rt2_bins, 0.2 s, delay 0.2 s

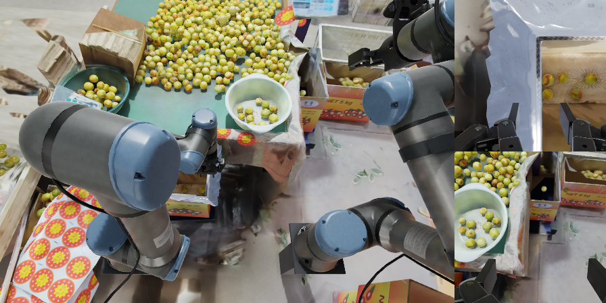R 374 -368 835, 52 1 -86, 0 -100 0, 88. L 276 67 380, -12 1 -99, 5 100 0, 43. Camera -172 15 1333, 50 -2 -87, 0 -100 2

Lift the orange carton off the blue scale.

0 128 128 128 128 128 128 0 127 128 119 129 128 126 154
